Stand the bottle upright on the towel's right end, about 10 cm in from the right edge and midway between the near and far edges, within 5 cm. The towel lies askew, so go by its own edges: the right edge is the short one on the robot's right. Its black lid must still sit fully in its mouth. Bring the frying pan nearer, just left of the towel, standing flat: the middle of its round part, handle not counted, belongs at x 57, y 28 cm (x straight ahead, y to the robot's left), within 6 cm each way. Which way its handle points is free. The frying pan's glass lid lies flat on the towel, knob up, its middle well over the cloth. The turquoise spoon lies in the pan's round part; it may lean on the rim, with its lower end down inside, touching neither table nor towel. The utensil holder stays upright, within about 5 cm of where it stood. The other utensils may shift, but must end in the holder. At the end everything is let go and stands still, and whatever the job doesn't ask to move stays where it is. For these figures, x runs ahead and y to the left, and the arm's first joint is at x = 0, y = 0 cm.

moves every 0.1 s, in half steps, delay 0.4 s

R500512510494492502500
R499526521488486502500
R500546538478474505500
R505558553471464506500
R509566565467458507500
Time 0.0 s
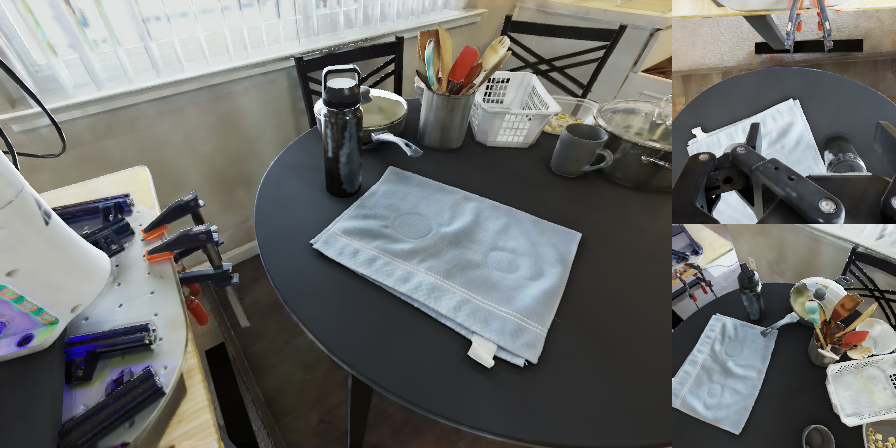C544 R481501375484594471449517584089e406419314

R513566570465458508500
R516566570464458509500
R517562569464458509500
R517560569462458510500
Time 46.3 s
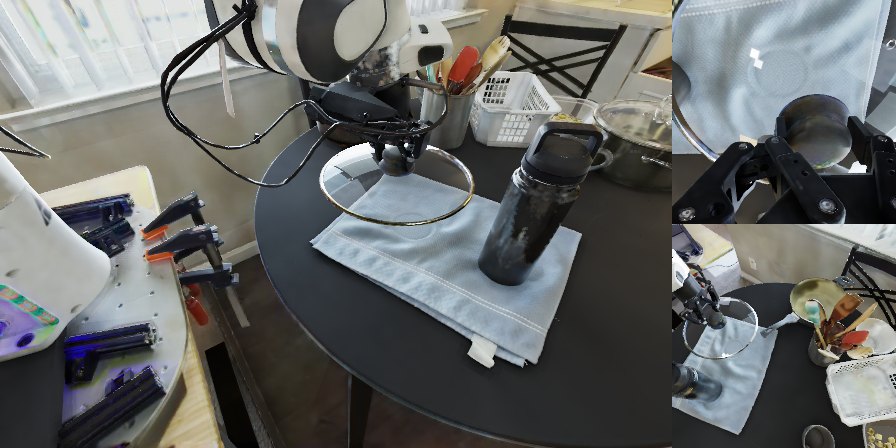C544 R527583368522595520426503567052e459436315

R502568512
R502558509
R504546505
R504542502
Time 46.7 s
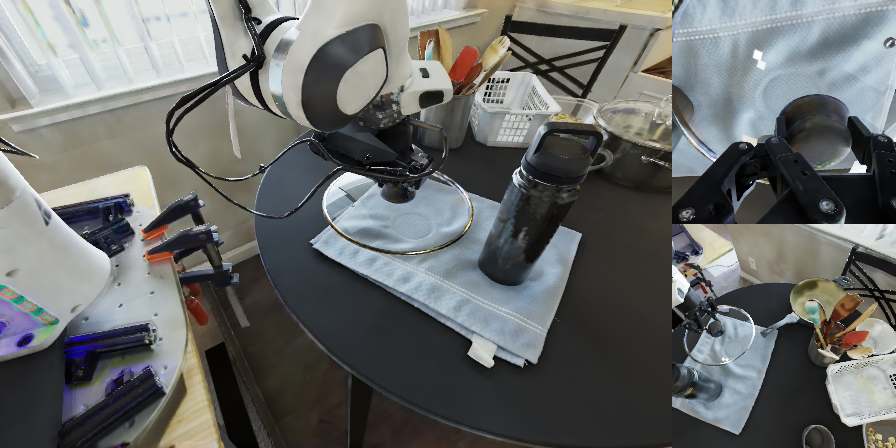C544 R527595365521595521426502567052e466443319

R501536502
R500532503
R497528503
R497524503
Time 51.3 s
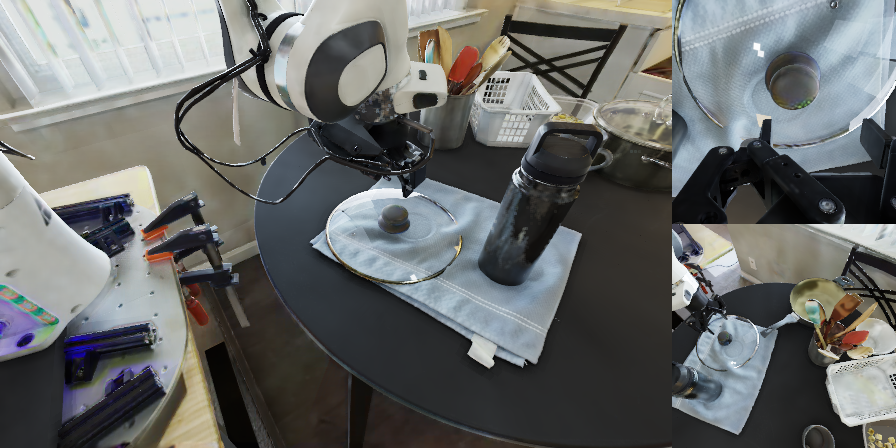C544 R525591373518597519440496580072e463441323

R502496578502524506500
R505500579504524507500
R504502587502528509500
R505504576502522506500
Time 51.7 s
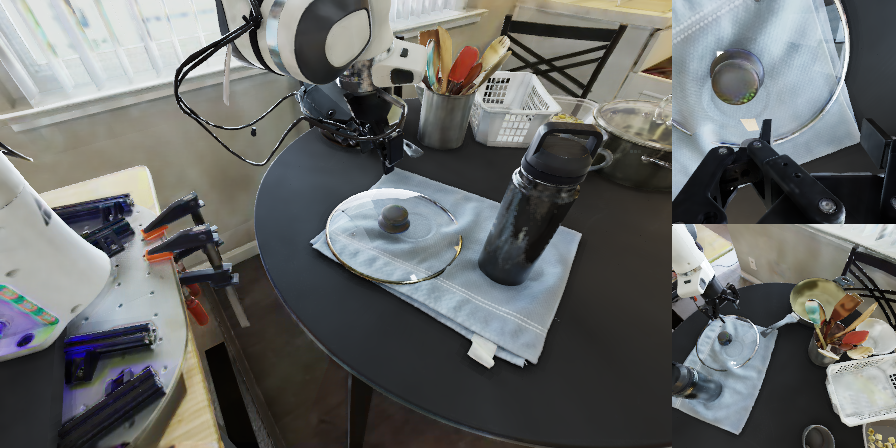C544 R519589387515597518453491588072e459439329

R505508581504522507500
R504512587504524507500
R505514594503528510500
R509516581504522507500
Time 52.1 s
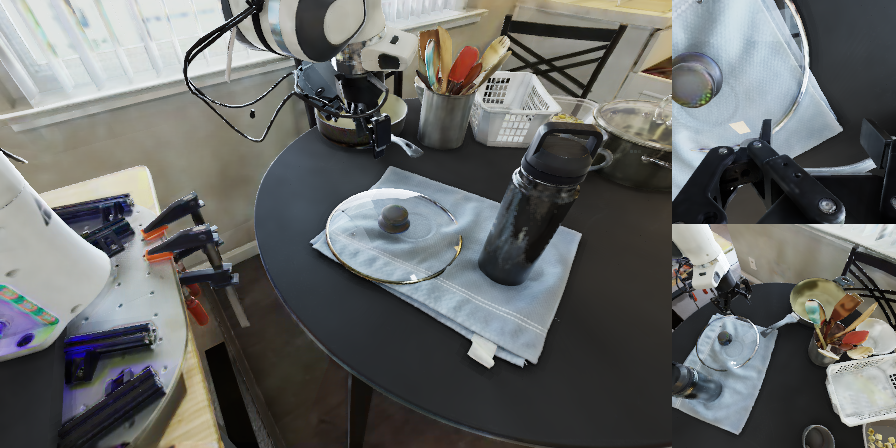C544 R517587398513598517464489593072e457439334

R507518585504522507500
R508518586502524509500
R506518596502528509500
R509518583504522507500
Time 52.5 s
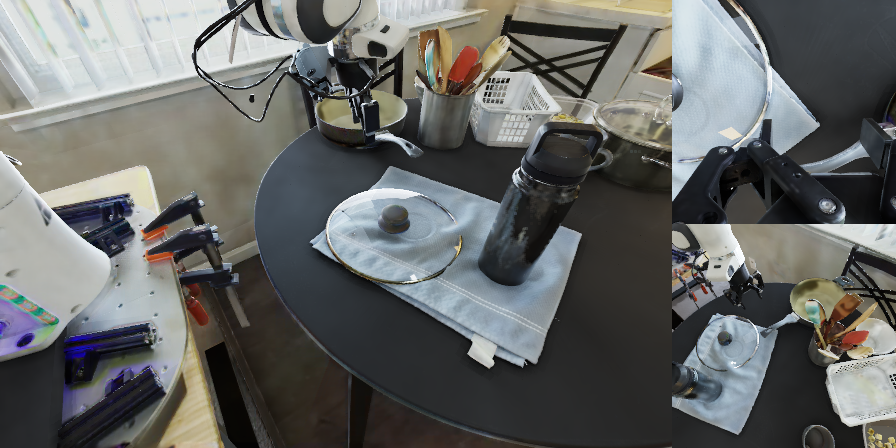C544 R515586408511598516475487596072e455440339

R508526586504524507500
R508534586502526509500
R509538590502528509500
R510536582502524509500
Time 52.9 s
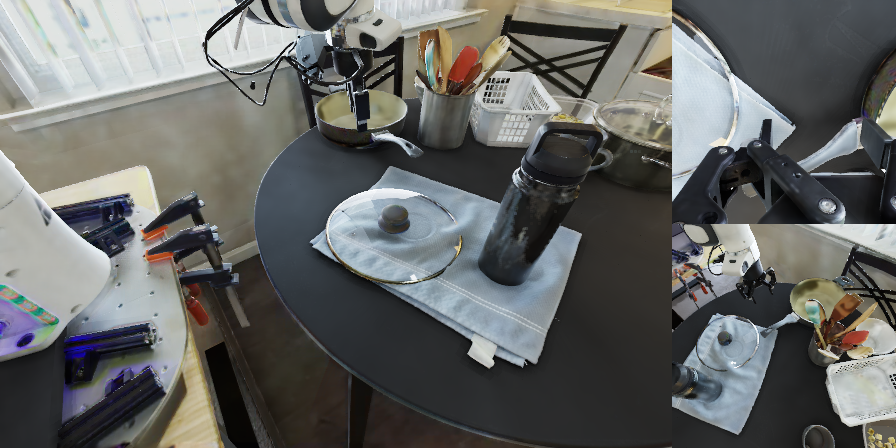C544 R512585421509598516488485598072e454443345

R511542574504520507500
R515548560502518506500
R518550550502518506500
R518548544501516504500
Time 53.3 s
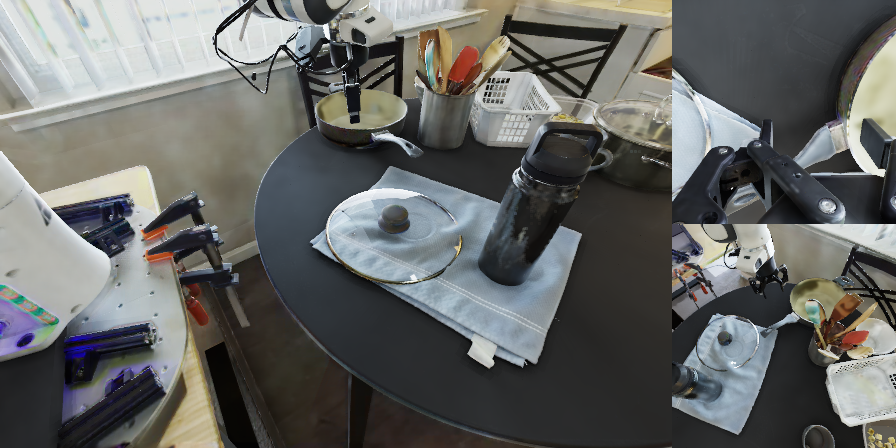C544 R510586431507598516499484599072e454446350

R517544540501514504500
R518538535500510503500
R517534530500510503500
R517532527501508502500
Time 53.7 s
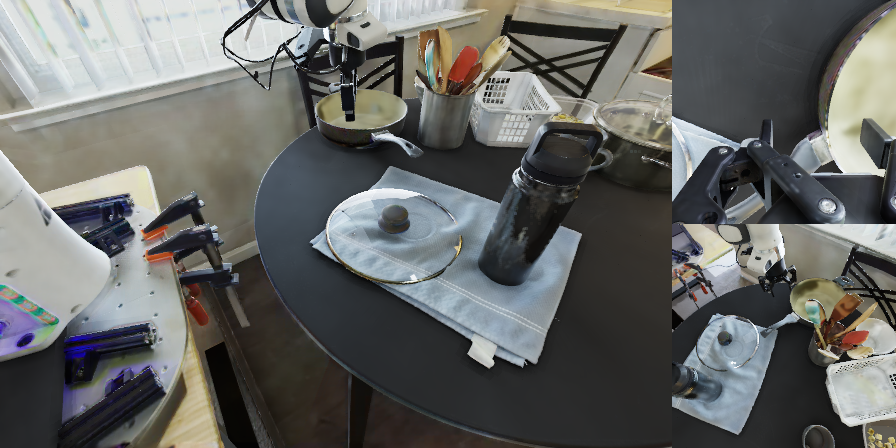C544 R509590440504598517509483598072e455451356

R516532526501508502500
R515532524501508502500
R516532520501508502500
R517528515
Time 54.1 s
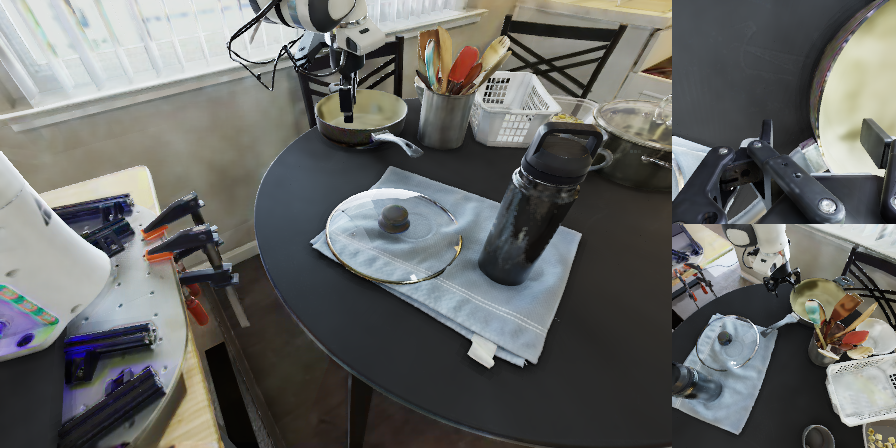C544 R509592443503598517514483598072e456455358

R516526510
R516522507
R516522507
R516520507
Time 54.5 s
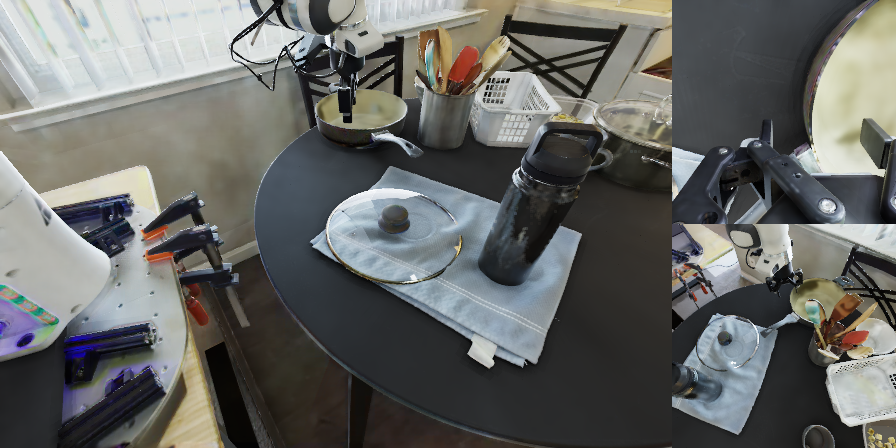C544 R509594446503598518517482597072e456456360

R515520506
R509514505
R505508503
R503502503
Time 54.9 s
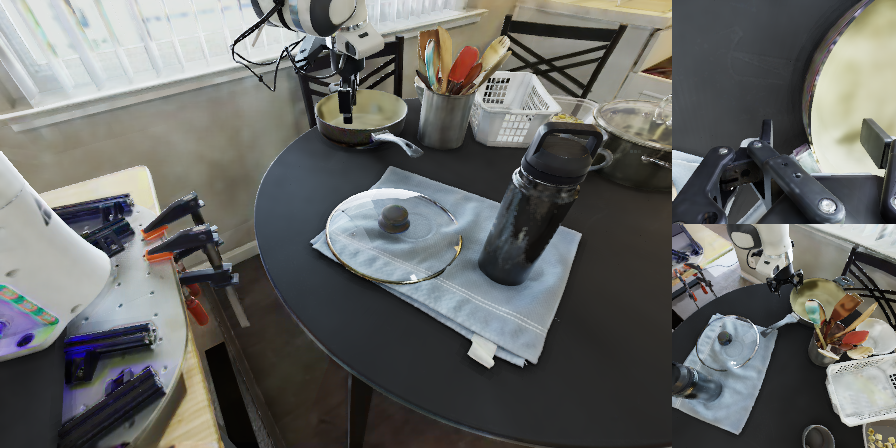C544 R509594446503598518518482597072e457457360

hold
R500496500
R499496498
R497496497
